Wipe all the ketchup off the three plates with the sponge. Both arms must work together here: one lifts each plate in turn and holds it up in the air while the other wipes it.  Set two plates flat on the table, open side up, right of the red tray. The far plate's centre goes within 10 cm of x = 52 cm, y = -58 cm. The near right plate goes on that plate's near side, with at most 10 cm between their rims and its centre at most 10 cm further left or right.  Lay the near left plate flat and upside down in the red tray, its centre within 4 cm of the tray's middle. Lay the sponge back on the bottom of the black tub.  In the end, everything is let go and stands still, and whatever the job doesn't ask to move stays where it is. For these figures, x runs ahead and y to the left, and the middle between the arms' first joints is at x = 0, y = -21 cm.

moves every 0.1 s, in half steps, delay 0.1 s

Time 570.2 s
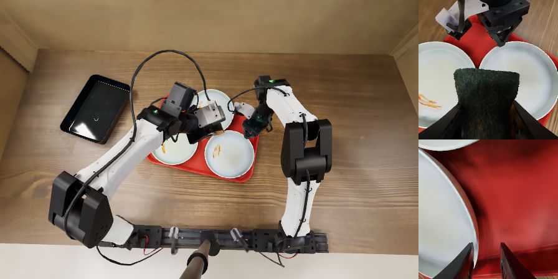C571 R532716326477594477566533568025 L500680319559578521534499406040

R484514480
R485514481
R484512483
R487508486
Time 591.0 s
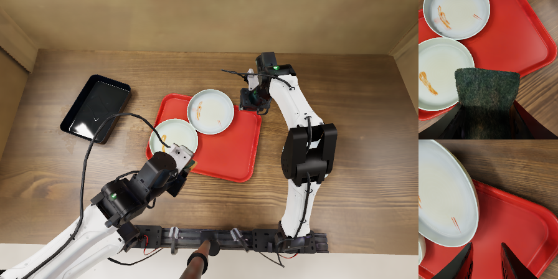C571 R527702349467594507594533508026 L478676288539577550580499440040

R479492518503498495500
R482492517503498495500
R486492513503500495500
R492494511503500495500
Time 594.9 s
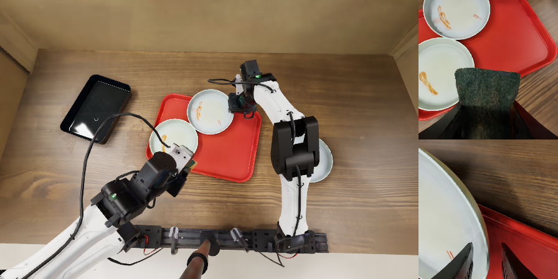C571 R519715353469594510595531509026 L478676288539577550580499440040

hold
hold
R500498500502500501474
R500498500502500501474
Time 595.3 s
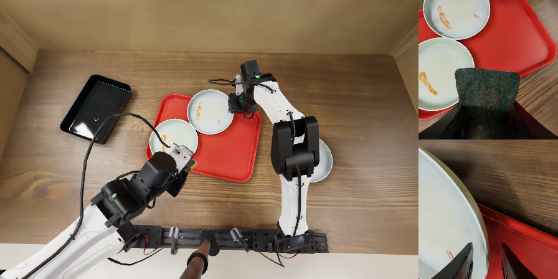C571 R519715353469594510595531509017 L478676288539577550580499440040

R500496500500500500493
R502496501
R502496501
R502496501
R501486507504500500498 L506502519500504500490
R498478512506500501498 L512504538502506501490
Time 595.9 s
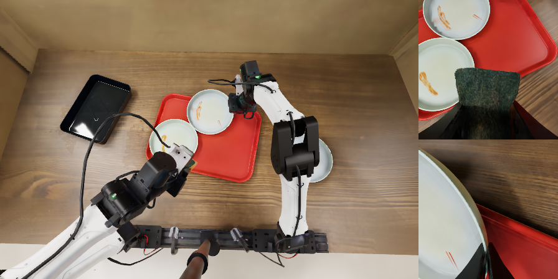C571 R518715353468594510595531509003 L478676288539577550580499440040

R497462519511500501498 L520504560502510501490
R495444527514500503498 L526498575503516499490
R493428535517500502498 L533488583504520497490
R493428535519500503498 L530474563506518494490
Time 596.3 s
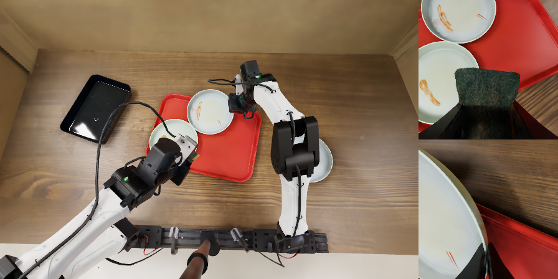C571 R519715353469594510595531509003 L480681297537580548579500439040

R490420531518498505498 L532474563506520494490
R487412520514498508498 L534474572506520494490
R484398521516498508498 L538476590507520495490
R485404524518498509498 L531478569507516495490
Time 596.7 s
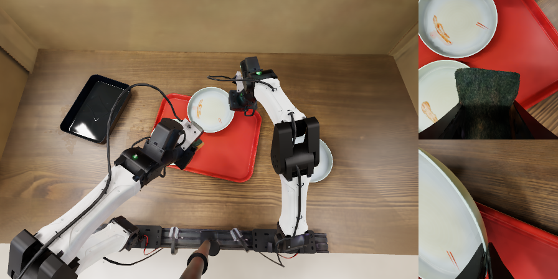C571 R519711354470595510595529509003 L484681308540580544575499433040

R485406499509498509498 L531476569508518493490
R485410474500498509498 L530476575508518493490
R482412466497498510498 L532476585507516495490
R477414474501498512498 L530478572507516495490
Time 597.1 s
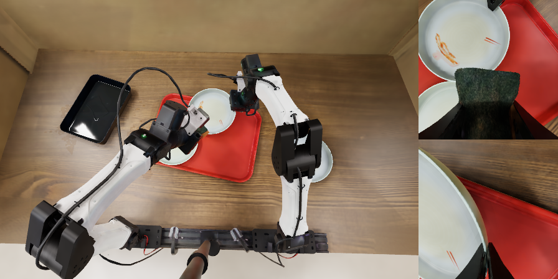C571 R520707349471596504596529507003 L488682318543580542570500429040

R477422479501498512498 L526478561507514495490
R479430484502500513498 L520478552506512494490
R479434489505500512498 L516478547506510494490
R480436491505500512498 L513478539506510494490
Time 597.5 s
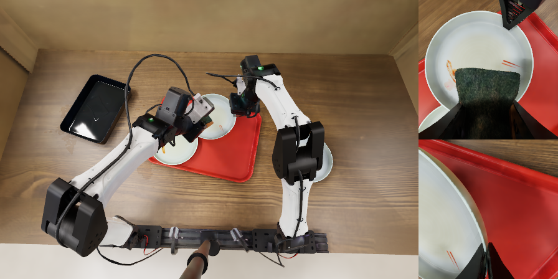C571 R519704343471596497596529505003 L491683327545580540567500426040

R481440490505500512498 L512480533505508496490
R481444492505500512498 L511480531503508495490
R483446493505500512498 L509482530503506495490
R482448491503500511498 L506482531503506495490
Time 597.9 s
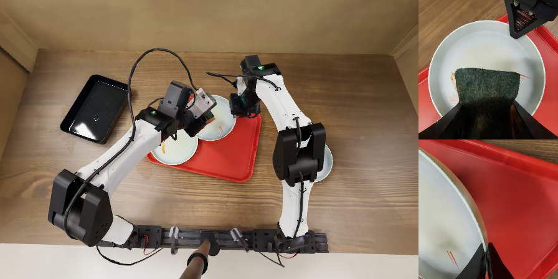C571 R519702341471595494596529504003 L493682330546580539565500424040

R482448491503498511498 L507482529503506495490
R481450497506498510498 L506482523505506496490
R482450504510500512498 L504482518505504496490
R482450508511500513498 L503480515503504495490
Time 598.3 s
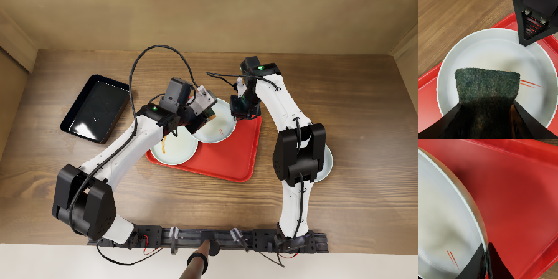C571 R519702338471595490596529503003 L493683333547580539564500423040

R482450508511500513498 L503480515503502495490
R483450507510500510498 L503480515503502495490
R483450507510500510498 L501482514
R485456508510500510498 L502486510
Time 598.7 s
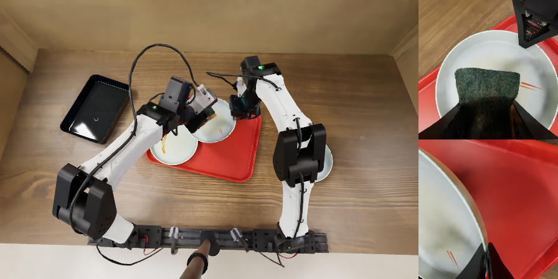C571 R519700338470595491595530503003 L493682333547579539563500423040

R489470508508500506498 L502492505
R493486505
R496498503
hold
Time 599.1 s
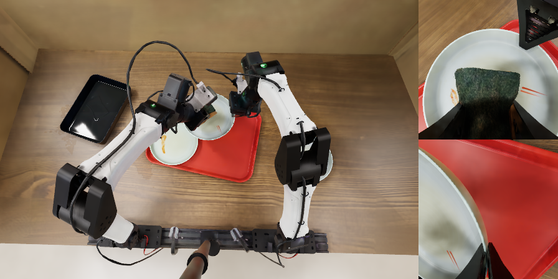C571 R517695339467594495594534504003 L494680334549578539563500422040

hold
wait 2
L509524516501514498490
L518550530499526497490
L520556531497530496490
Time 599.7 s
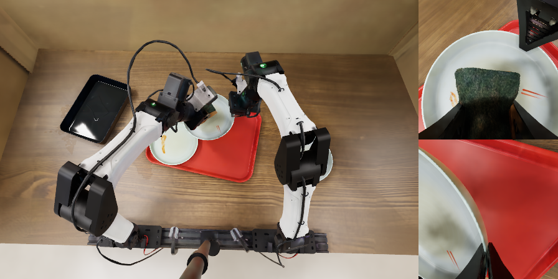C571 R517695339467594495594534504003 L494682336550578537561499420040

L525556529498540495490
L534544534502548492490
L524528531502554492490
L512518520502556492490
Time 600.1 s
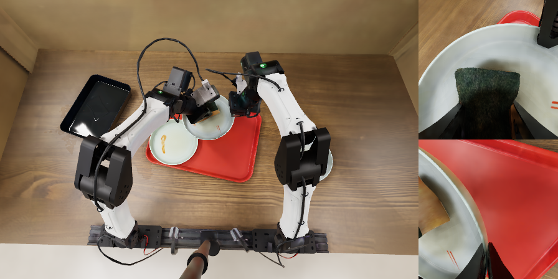C571 R517695339467594495594533504003 L497692343557578525545495411040

L496510486507558490490
L486508458513558489490
L488508437514560491490
L492510430514560494490
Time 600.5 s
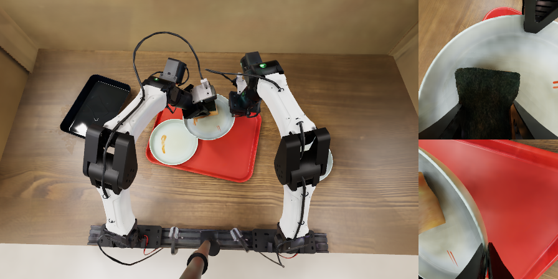C571 R517695339468595495595532504003 L495692343565575510520495402040

L504510428515556497490
L515510429513550500490
L530510426511536506490
L544510421507522508490
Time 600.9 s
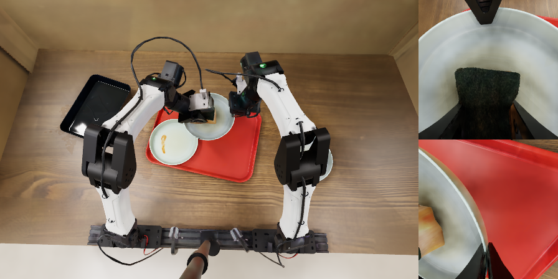C571 R517695339468595495595532504003 L495693336567574499496502400040

L551508450501514512490
L547508489497506514490
L526510519495500513490
L512518533493498512490
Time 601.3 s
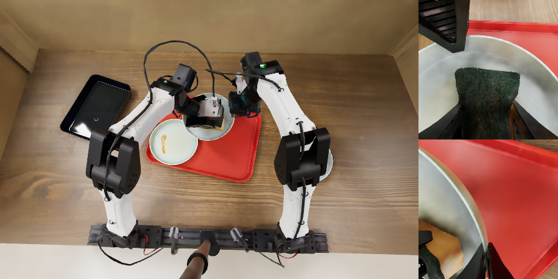C571 R517695339467594495594534505003 L502691331565576494487504401040

R504502502 L501520537488498510490
R505502503 L500518543486498506490
R505502503 L497518548490500502490
R505502503 L492518553494500499490
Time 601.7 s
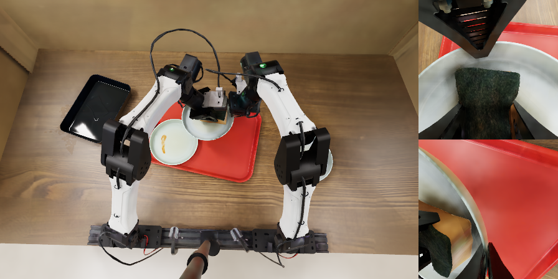C571 R516695339466594494594534505003 L504691337563577489487497401040

R504502502 L472518531496500495490
R504504500 L456520511498500495490
R504504500 L450518483499500493490
R504504500 L454518459499500493490
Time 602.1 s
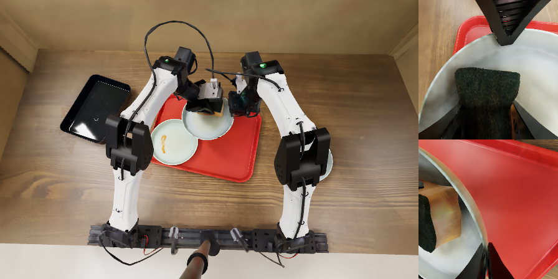C571 R517695339467594495594534504003 L500692344566574489487497401040

L463512442503500499490
R496496498 L473506436505500503490
R496496498 L491506432504502505490
R496496498 L503506431505502507490
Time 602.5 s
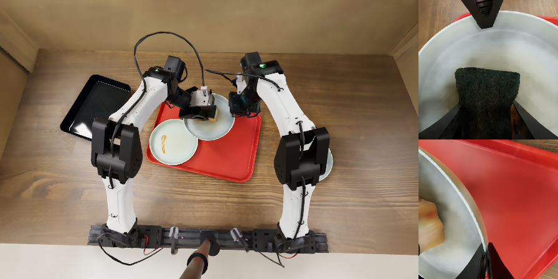C571 R517696339468595495595532504003 L495693338569572493488501401040

R496496498 L521506430503500511490
R496496498 L540506424501500514490
R496496498 L549506456496498516490
R496496498 L546508490492498516490
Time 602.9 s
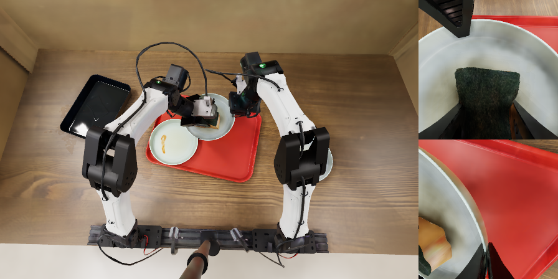C571 R517696339468595495595532504003 L498692331567574496486507401040

R496496498 L516508522490496510490
L494510537486496504490
R506500501 L486478522487482502490
R506500501 L489440517494468499490
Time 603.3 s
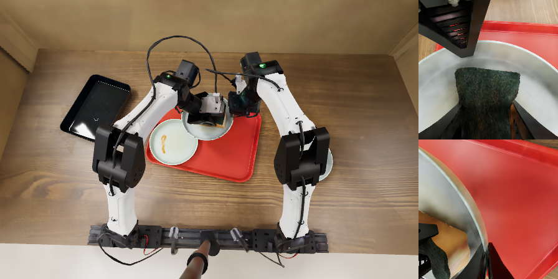C571 R516695339465594494594535504003 L502691333564576492487501401040

R506500501 L494420506497456501490
R506500501 L499398502501450498490
R506500501 L499416493501462498490
R506500501 L499454486496476500490
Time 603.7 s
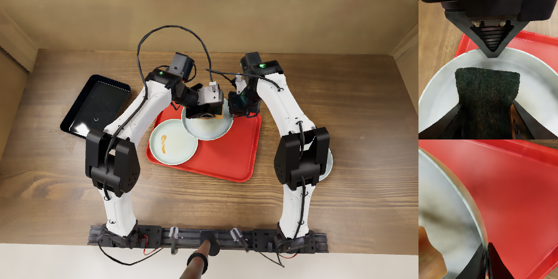C571 R516695339465594494594535504003 L500682337565576505506501400040

R506500501 L500492482492488502490
R504500500 L501504480494494503490
L503504481495496502490
L504504480
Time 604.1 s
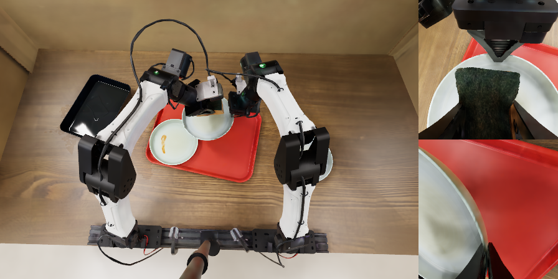C571 R516696339466594494594534504003 L500678338565576508513500401040

L504496484
L503488490
L502484496
L500488500
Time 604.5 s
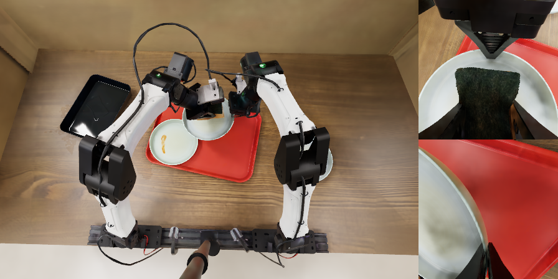C571 R517695339467594494594533504003 L500679335564577507514498401040

hold
hold
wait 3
R515504501499504502498 L489502492499496502490
R530506503499508502498 L477502483499490502490
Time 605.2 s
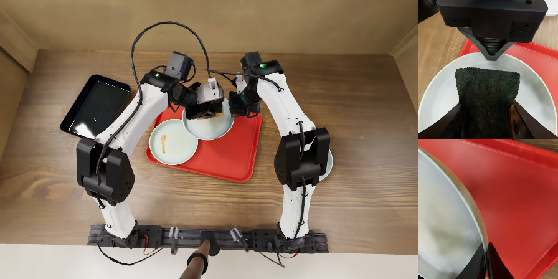C571 R517695339467594495594533504003 L500678335564576508514499401040

R556510505499518502498 L458496473499482502490
R580514504497526501498 L443488470502476501490
R585516502496528500498 L437486469500472500490
R585516502495528502498 L430490474499470502490
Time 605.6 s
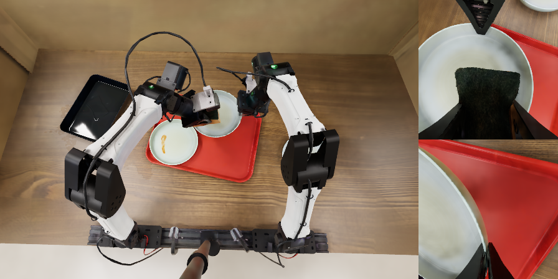C571 R526696340466594499594534496003 L496678329563576512520499402040

R584518504497528501498 L429496476496468503490
R587520503497530501498 L430500474496468503490
R562516499495522502498 L449500484497476501490
R562516499495522502498 L448498483497476501490
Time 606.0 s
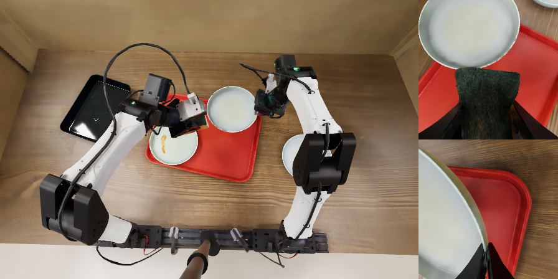C571 R540697342467594505592534482003 L486677323561577521533500406040

R568518500496524503498 L444500482497474501490
R583520501496528503498 L433502473496470503490
R564516498496522503498 L448498486499476502490
R562514499496522503498 L448498486499476502490
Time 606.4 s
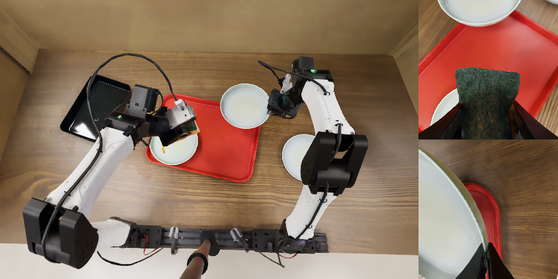C571 R550699343467594508590534471003 L479677318558577527543499409040

R565518501496522503498 L444504482496474503490
R578520503496526503498 L433504473496470503490
R564520500496522503498 L449502482496476503490
R563524502495522502498 L459504487496480503490
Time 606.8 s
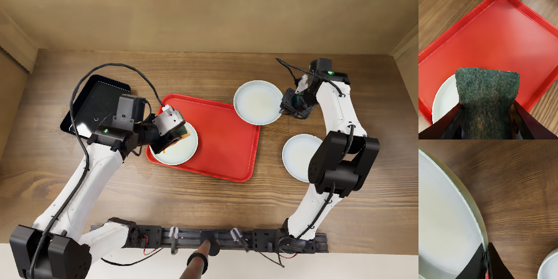C571 R563699344469594514585534459003 L471675314554576535554501416040

R566528503495524502498 L464510487495484502490
R580532506495528502498 L461512484494484503490
R567532506495524502498 L469508490495486502490
R568536509494524503498 L480508496495490502490
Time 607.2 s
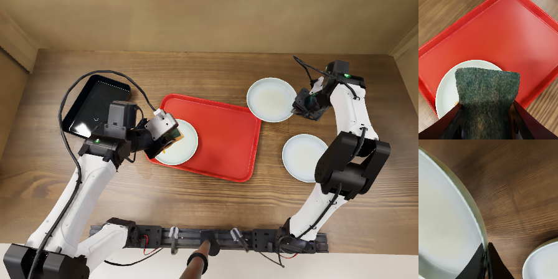C571 R574699344471594518579535449003 L466675311551576539559501420040

R574538514494524503498 L485510499495492502490
R586542516494528503498 L486512501494494503490
R569540512494522503498 L486510501495494502490
R567546511494522503498 L487508502495496502490
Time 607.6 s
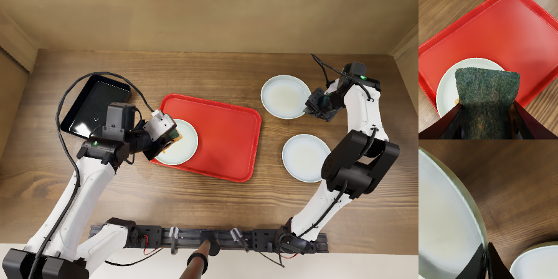C571 R584700345473594522572535440003 L466675311551576540561501420040

R570550512494524503498 L490508502495496502490
R570554512495524504498 L495506502
R560566507494520503498 L498504504
R543570505494514503498 L498504504
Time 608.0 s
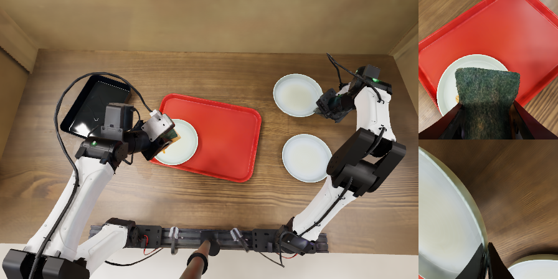C571 R596703347476594525563535431003 L464675311550577539562500422040

R528572506494510503498
R524570501494508503498
R516560495491508504498
R510562490490506506498 L501496503
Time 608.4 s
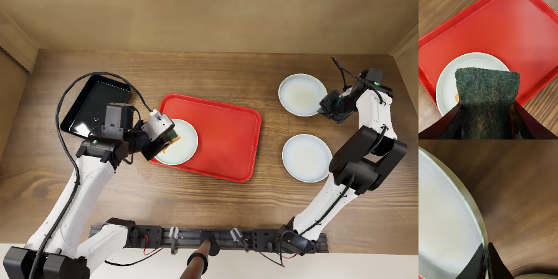C571 R601707349478593528560536429003 L464676311549578539563499422040

R504566488488504505498 L501496503
R502572488488502505498 L501496503
R499576481487502507498 L501494503
R499576481486502506498 L501494503
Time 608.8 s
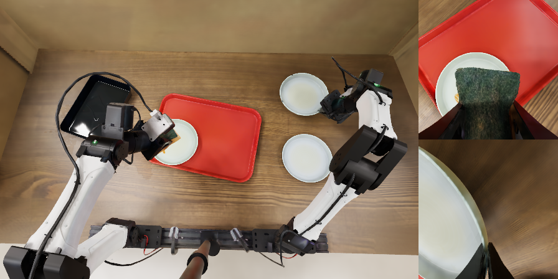C571 R602709350479593530560537429003 L464676311549578538563499422040

R498576478486502506498 L501494503
R499570481487502507498 L501494503
R499566481487502507498 L501496503
R499560481487502507498 L502496501
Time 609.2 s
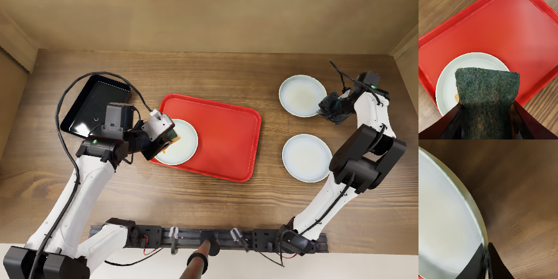C571 R602712350479593530560537429003 L464676311549578538563499422040

R499558481487502507498
R499558481487502507498
R499558481487502507498
R498548483488502505498
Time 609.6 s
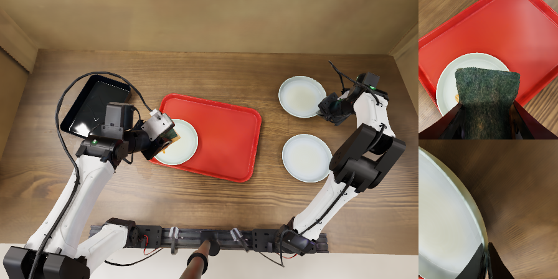C571 R602714349478593528559536428003 L464676311549578539563499422040

R499528488494500503498
R501506498
R501504498
R501504498
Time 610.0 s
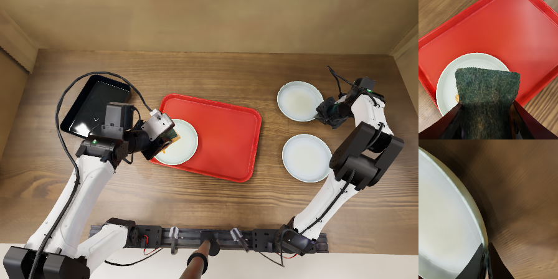C571 R602718347476594525558535426003 L464676311549578539563499422040

R501504498
R501504498
R501504498
R501504498
R501504498
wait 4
R500502500498500499524
R500502500498500499524
R500498500500500500515
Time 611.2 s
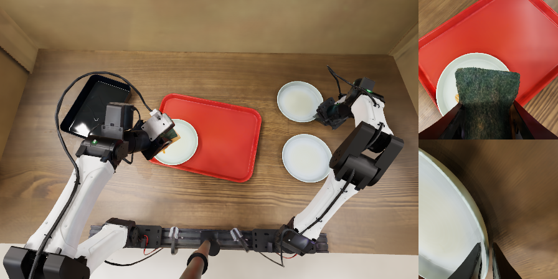C571 R602719347476594525558534426018 L464676311549578539563499422040

R498490504
R498492504
R499492502
R505480507505500498500
R510468512509500496500
R519436519513500493500
R529406527519500490500
R516390517516496491500
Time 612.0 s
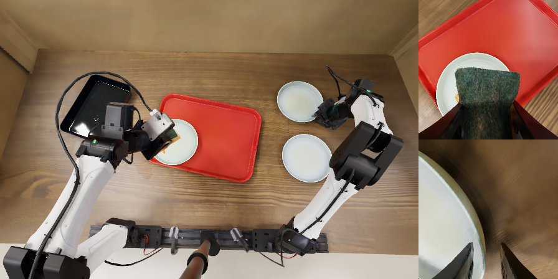C571 R602719347476594524558534425025 L464676311549578539563499422040

R496384503513492493500
R466396491509486496500
R447414490509482496500
R435432486505480498500
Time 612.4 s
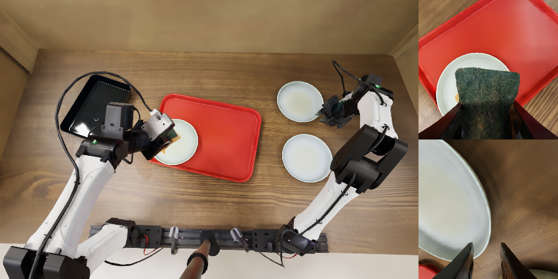C571 R601710344475594522559533426025 L464676311549578539563499422040

R412454483502474501500
R404468485502472501500
R400470483504472500500
R428466491507478499500
